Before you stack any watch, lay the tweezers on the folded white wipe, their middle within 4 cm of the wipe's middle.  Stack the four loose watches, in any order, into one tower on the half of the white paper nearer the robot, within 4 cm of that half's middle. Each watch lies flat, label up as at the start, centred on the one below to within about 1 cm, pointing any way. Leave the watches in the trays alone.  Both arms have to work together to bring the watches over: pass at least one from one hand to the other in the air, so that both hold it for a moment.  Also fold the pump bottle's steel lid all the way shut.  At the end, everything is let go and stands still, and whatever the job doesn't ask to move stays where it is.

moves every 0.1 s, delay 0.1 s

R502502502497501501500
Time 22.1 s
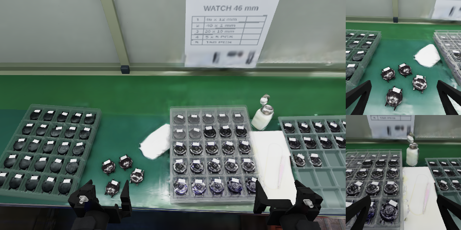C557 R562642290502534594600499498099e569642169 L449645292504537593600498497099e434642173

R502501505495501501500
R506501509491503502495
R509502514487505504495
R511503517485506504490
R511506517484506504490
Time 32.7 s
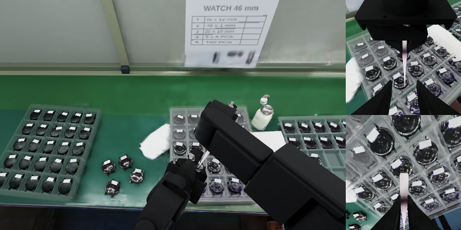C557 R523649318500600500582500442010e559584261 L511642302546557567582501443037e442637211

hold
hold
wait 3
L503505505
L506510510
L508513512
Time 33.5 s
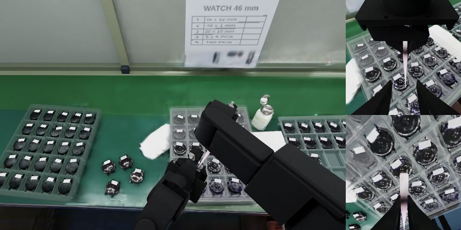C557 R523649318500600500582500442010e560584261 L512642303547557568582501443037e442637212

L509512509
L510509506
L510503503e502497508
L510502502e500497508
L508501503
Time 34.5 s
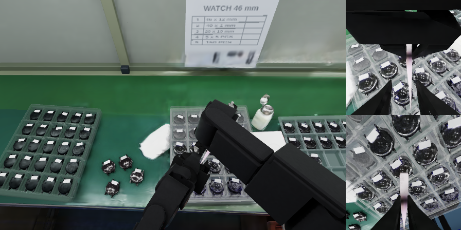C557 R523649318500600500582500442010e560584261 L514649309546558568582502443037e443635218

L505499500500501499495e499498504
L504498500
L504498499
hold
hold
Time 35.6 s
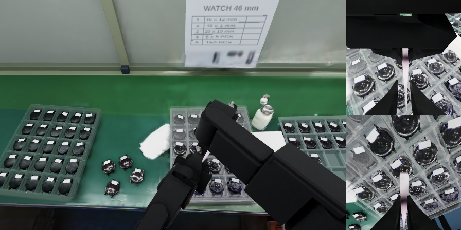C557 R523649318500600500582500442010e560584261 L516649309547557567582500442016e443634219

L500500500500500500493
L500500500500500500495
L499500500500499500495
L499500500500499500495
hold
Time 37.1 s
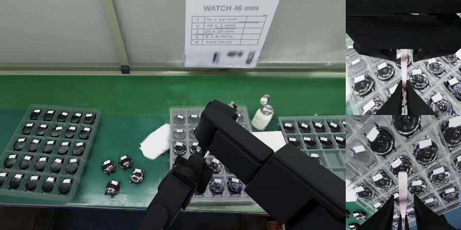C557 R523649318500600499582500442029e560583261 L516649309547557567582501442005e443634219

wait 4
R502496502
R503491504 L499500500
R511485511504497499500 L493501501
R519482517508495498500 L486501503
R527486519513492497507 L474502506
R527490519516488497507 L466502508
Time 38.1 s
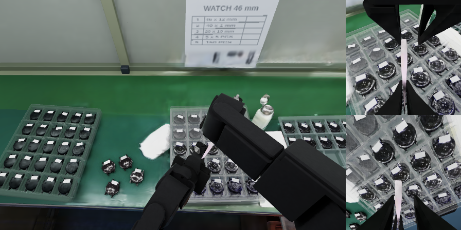C557 R528644322502600506584502446030e564581261 L514650309548558566581501441005e441634219

R523493516514487498508 L462502511
R522497513513489498505 L461501514
R514499507509492499500 L471500512
R513498507509492499505 L471501516500498500500
R515496512512490499505 L471503518
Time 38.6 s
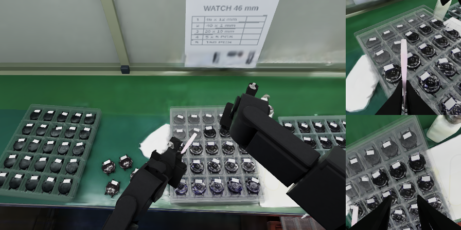C557 R541641331505595530592507462040e578583257 L499651314548557567581500442005e431632219

R516498509509492499500 L469504518
R520499508509493499505 L465505521500496501500
R518497512511491498505 L468505521
R516497508509493499500 L473505518
R521498511511492498505 L470509520
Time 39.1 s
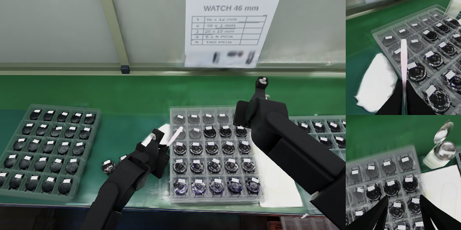C557 R551639338504588547597508478047e588584252 L487653322547557567582500443005e425628222

R522496515514488498500 L472514520
R530497515514489497507 L474523518498498501500
R534497516514490497505 L477528515498497501500
R533499516514491497507 L486530509498498501500
R534502515512493497505 L492529505498499502500
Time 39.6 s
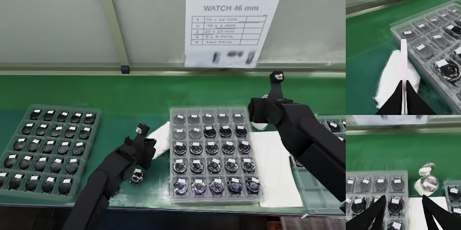C557 R562635346495572569600506502055e598585247 L477660330547556569583500444005e422624227

R527505509507496498500 L497520503
R521507510504498498500 L501514502
R513508512504498498500 L503508502
R513508513504499498500 L504507502
R507508510502499499500 L506506501
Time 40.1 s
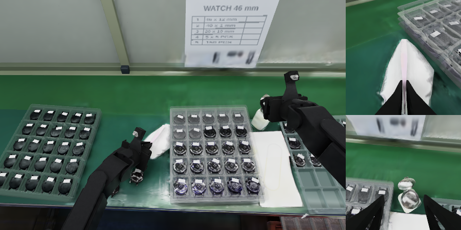C557 R573636352491563577599501511059e601584245 L473668331544557569584500446005e422623229

R502504508501499499500 L506505501
R500502508 L508503501
R499503507 L508502501
R497505507501499499500e490504505 L509501501
R496506507 L509501501
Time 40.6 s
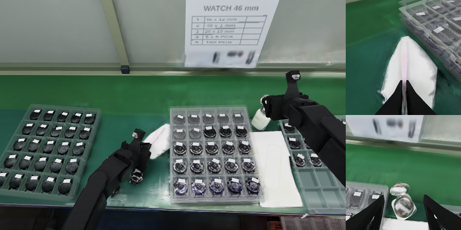C557 R575638355491561579599499512059e599584247 L473670331544557569584500446005e422623229

R497506507 L509501501
R499505503 L509500501
R500501502 L509500501
R498499501 L509500501
R499499501 L508499501
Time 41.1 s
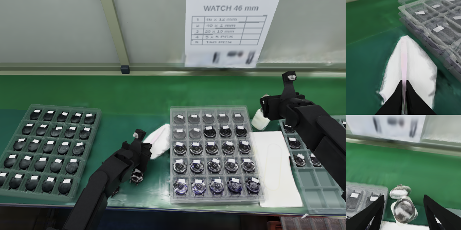C557 R574641357491561579599499513059e596585248 L473671331544558569584501446005e422623229

R498499501 L504500500
R498499501
R498498501
R498498501
R498499501
R498499501
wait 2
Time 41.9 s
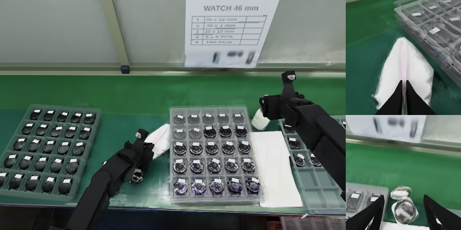C557 R574640357490561579599499513059e595585248 L475671331545557568583501445005e423623230

hold
hold
L499500500500500500521
R500501501 L499500500500500500521
R500502502 L499500500500500500515
R499502502499499500500
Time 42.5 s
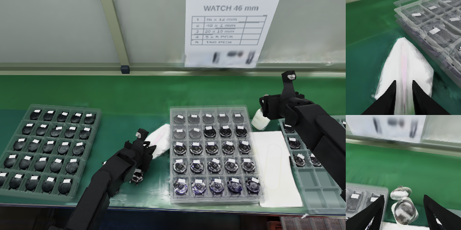C557 R574640357490561579599499513059e595585249 L475670331545557568583501445025e423623230

R498503502 L499496500
R499503503498499500500 L499491500
R499505503 L496483497498499500500
R500505504498500499500 L494477494496498501500
R500506503 L487478488492496502508
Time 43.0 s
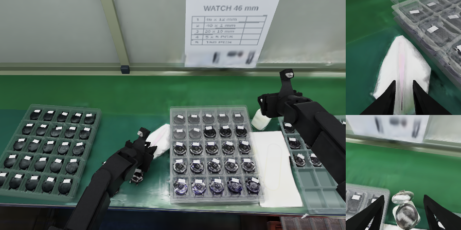C557 R573641359489562578599500514059e592584251 L476668330543562565583500444026e423623230

R499507503498499499500 L477487481488493504508
R499508502498498499500 L472495475486492505511
R501507503498499499500 L475496473485493504507
R502506502 L476493475486493505510
R502506502498500498500 L475492476486493505507
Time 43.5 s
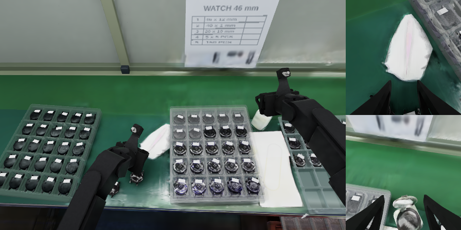C557 R572643361487564576599501516059e588582253 L467665321528582550589497454040e420624226

R500506501 L476493475485493505510
R500505502498499498500 L475495475485492505506
R500505501 L475496475485493505509
R502504501 L475497474484493505507
R502504499 L475497476485493505510
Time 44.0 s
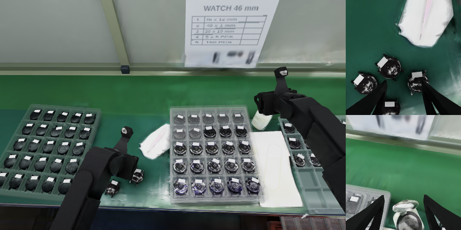C557 R571644362487566574599501517059e584581256 L456663309512596526594497466053e417624225

R501503499 L478495480488493505507e480488502
R500503499 L482494486492495504500e469477508
R500502499 L483499489494499506505
R500502499 L486499493495499504505
L493502492495499502500e483481509
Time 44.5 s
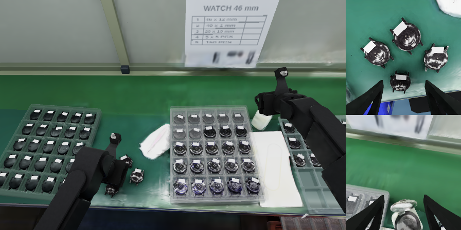C557 R572645362487566574599500517059e583581256 L447664301503600507597499477064e409617227

L490504492495499504500
L490501495497499503500
L494503497
L495507497e490487505
L494509497498499500500e489485507
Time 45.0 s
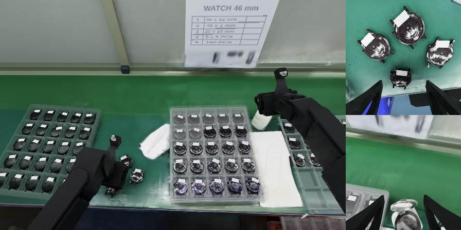C557 R572645362487566574599500517059e583581256 L447665298501600502598499478065e405612230

L487507497498500504500
L491504499
L496502498
L496501498
L497500498
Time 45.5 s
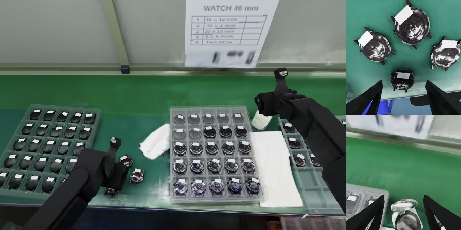C557 R572645362487566574598500517059e583581256 L445667298499600501598501478065e403609232

L497500498
L497501498
L497501498
L497500499
hold
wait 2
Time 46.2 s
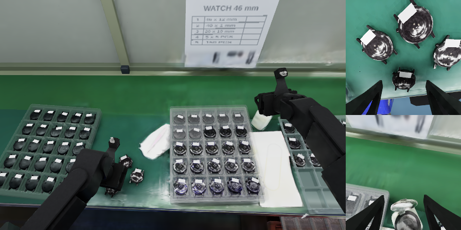C557 R572645362487566574598500517059e583581256 L444667298499600500598501478065e403609232

hold
R500500500500500500492
R500500500500500500492
R500500500500500500485
R500500500500500500485
R500500500500500500485
R500500500500500500485
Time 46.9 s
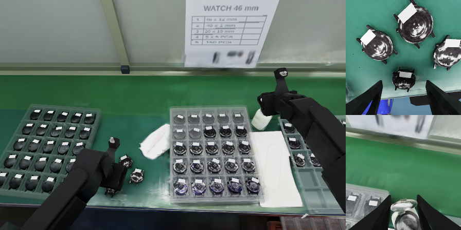C557 R572645362487566574598500517038e583581256 L444667298499600500598501478065e403609232

R500502499500500501485
R500503497501500501492
R501504496503500502492
R497503496505499503492
R499503495507499504490
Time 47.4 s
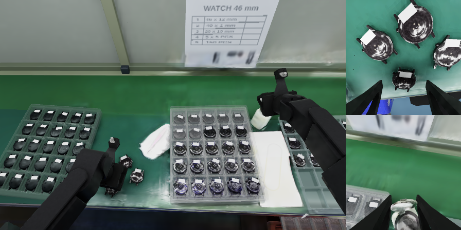C557 R571645362487563576598500518037e584582255 L444667298499600500598501478065e403609232

R500504494508500505490
R501504493510500505490
R500503493511500506490
R501504493510499506490
R501503493511499506490
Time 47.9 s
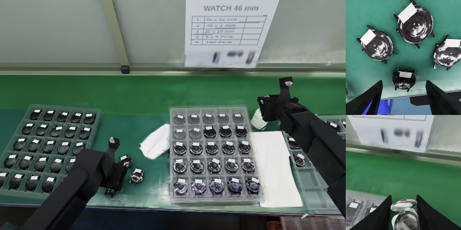C557 R572644361483546587598503518037e589587251 L444667298499600500598501478065e403609232

R501504494510500506490
R502505493509500505490
R502503495508500505490
R502504496507501504490
R505503498505502503490
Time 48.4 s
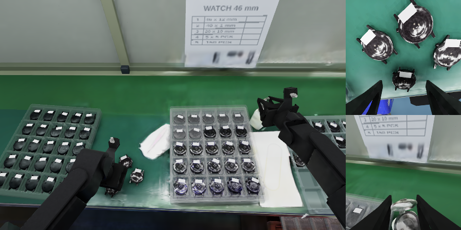C557 R571643359478527594598506521037e591592248 L444667298499600500598501478065e403609232

R507503498504502502490
R506503499
R504504499
R503504499
R503503499
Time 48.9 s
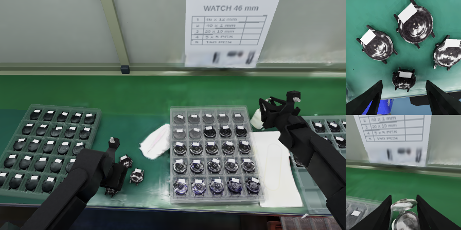C557 R572643359478521595598507521037e590593247 L444667298499600500598501478065e403609232

R503503499
R503503499
R502503499
R501503499
R501503499
R501503499
R501503499
R501502499
R501502499
R500502499
R501502499
R501502499
R500501499
R500499500
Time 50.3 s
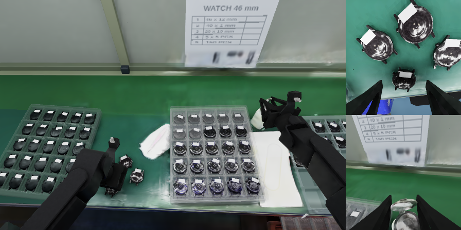C557 R573643359479521596598508520037e590593247 L444667298499600500598501478065e403609232

R498498500500499500514
R497498500
R497497500500499501496
R497492503501499501489
R497487505503500501493
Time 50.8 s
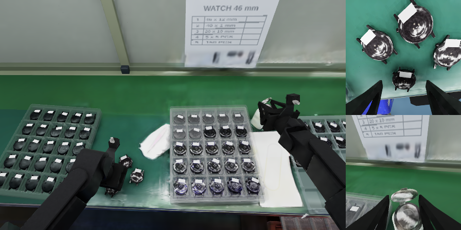C557 R573646358479524595598508519041e590594247 L444667298499600500598501478065e403609232

R496487505
R496489504
R495491503
R496492503501499501512
R497493503501499501512
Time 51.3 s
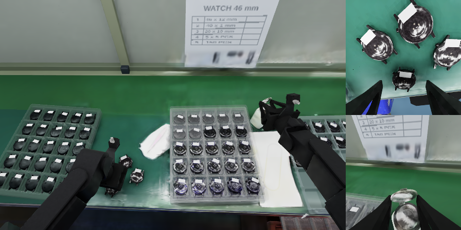C557 R572645358479523595598508519039e590594247 L444667298499600500598501478065e403609232

R500495503501500500508
hold
R501502499
R501502499
R499502499
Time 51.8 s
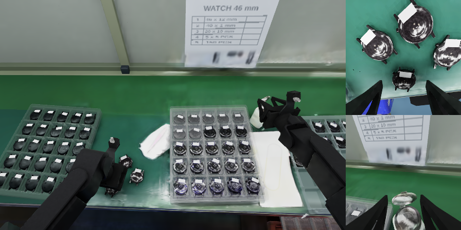C557 R572643359479522595598508520048e590593247 L444667298499600500598501478065e403609232

R499499499
R500498499
R500492500496500499505
R503489500493501498505
R501484501491500497500
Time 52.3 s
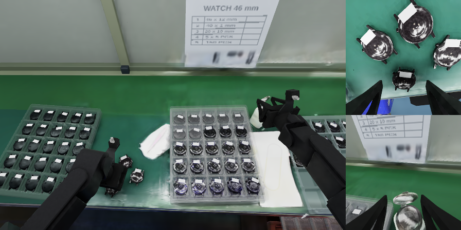C557 R572643359480527594598507519051e592592247 L444667298499600500598501478065e403609232

R497483503488500496500
R494480507487500495500
R493481508487500495500
R495487509486501494500
R495492508485501494500
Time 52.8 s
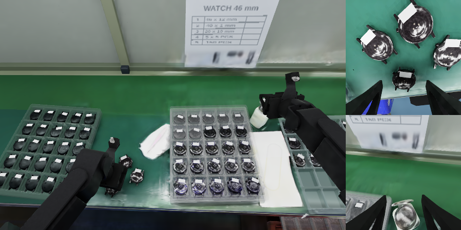C557 R573638360485552584599504515053e594585249 L444667298499600500598501478065e403609232

R493493509486501494496
R498495509486502494500
R504498507490503495500
R506499506494503497500
R507503501496502498500
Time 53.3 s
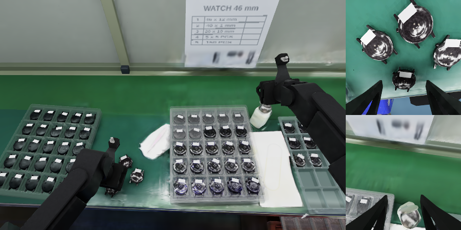C557 R569635363490570571599500514049e586577256 L444667298499600500598501478065e403609232

R507504500498502499500
R504502500
R504501500
R503501500
R502501500
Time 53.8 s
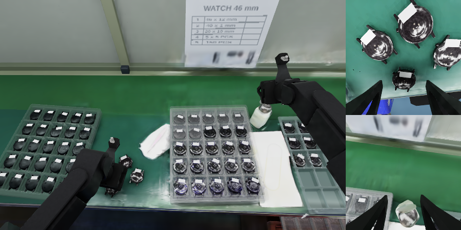C557 R571635363491572569599500513049e585576257 L444667298499600500598501478065e403609232

hold
hold
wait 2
R499500501500500500495 L500502499500502500500
R499500502500500500495 L500504498500505500500
R498501502501500500490 L499509497500507500500
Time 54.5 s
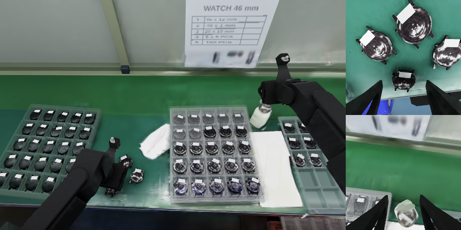C557 R571636363492572569599500512045e584576257 L445667298500600501597501476065e403609232

R497502503502500500490 L498513495499507500500e492488506
R498505501502500500490 L497517495498504501500e494487508
R499508500501500500490 L490516499499503505500
R502510495500499500490 L495510504
R504511492500500500490 L499508501
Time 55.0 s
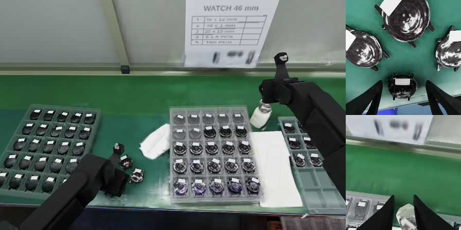C557 R570635365491570571599500512026e583576258 L444673296500600500595499468065e401606233

R505512487500500500490 L501505501
R506513484499499500490 L500503501e498491507
R505510484500498500492 L500503501500500500495e498489509
R502507485500498500495 L501504500500501501495
R501511484 L501503499499500501490
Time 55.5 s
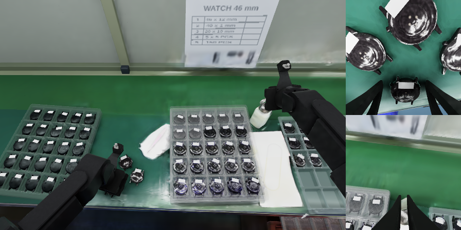C557 R573639360492569571599499512007e589580254 L444674297500600501595500469062e400603235

R501513485 L502503498499501501490
R501516487 L501502499500500500490
R501515489 L501503499500500500490e498491507
R501514492 L499501500500500501490e498488508
R501515494 L501503497499502501490
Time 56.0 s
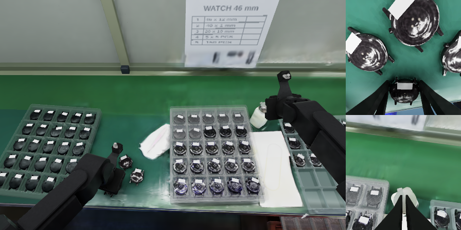C557 R573644356491570571599499513005e593583251 L444674297500600501595500469045e400602236

R502513496 L501499499500500500490
R504512497 L501496499500500500495
R504510497 L502492499500500500495
R501508497 L503487500501500499495e495487506
R500506497 L507480503501500499505e494483508
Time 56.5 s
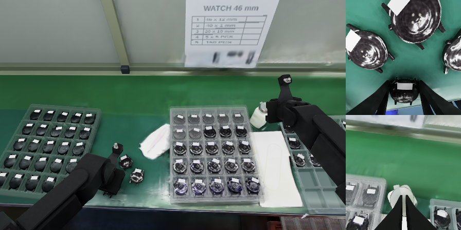C557 R574647355491570571599499513005e593584250 L444674296499600499595500470045e400600238

R500506497 L504474504
R500501496 L510469512503497500500
R501497495 L517469512503494499500
R496489490501499500500 L527471513503494498500e510484520
R492481487 L535471516503494498500e516482525
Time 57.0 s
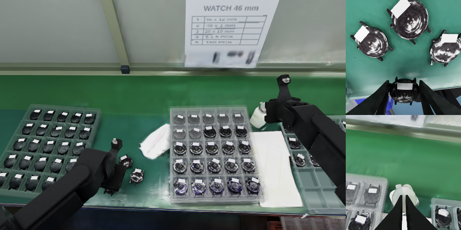C557 R574646354492570571599499512005e593585250 L446666297498600497598501479045e400597241

R481483481503497502507 L538473516503495499500
R468487478504495502507 L538479513502494499500
R466495478503494502505 L528486508501496499500
R467498477503495502509e507518486 L524486510502496500500e516482521
R471497477504497501508e506519486 L520485511501494501500e516478522
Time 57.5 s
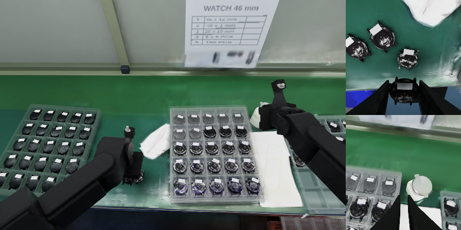C557 R565642347490568573599499514012e600588244 L461658301501600499600499492045e409594249

R467499473504496503505 L522483513501495502500
R464498473504495502508 L526486513502493500500
R466496474504496501508 L525489510501493500500
R466497474504495501505 L522488511501493500500e521481519
R464499473504495502509 L522485513502492501500e522477520
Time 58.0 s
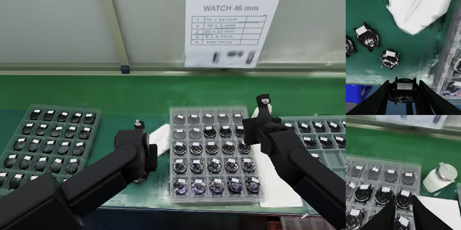C557 R551642337488564576599500516025e600596239 L472654304501600498600499505045e419590256

R464501471503495501508 L520483514503493503500
R463501471503495501505 L524488511502493501500
R458499471503495502509e490520492 L523491508501493501500
R458500470503495502509e488521491 L521489510501493500500e523484513
R459501470503495504505 L519487511501493500500e522482513
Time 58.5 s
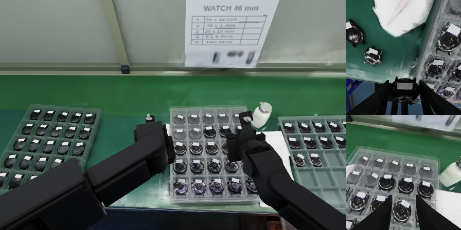C557 R537644326485560579598498520037e598602236 L484651307501600499598499519045e430586262

R463497473504495503508 L514487511502495503500
R464497473504496502508 L513490509502495502500
R461500471503495502505 L513492507501495501500
R460501469502495502509 L510491508502496501500
R463500470503496502508 L508490508502497501500
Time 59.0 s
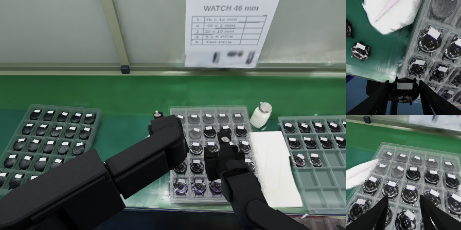C557 R521644315481555581597499523048e591609234 L491649309500600498596500527045e439583264

R464499472503496502505 L507489508502497500500e509486506
R475500479502496502500 L504490508502497500500e506485506
R478499482502496502507e490511493 L500490507
R482497484502498501507 L498494504
R479500482501498502505 L499495502
